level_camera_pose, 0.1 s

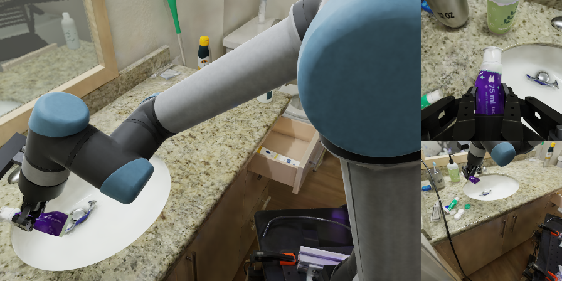R -349 521 420, -46 89 6, 13 0 99, 31. Camera 631, 0 62 79, 100 0 0
R413630355454589506513500599031

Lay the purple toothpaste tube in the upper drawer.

R416631367457590508516498599000
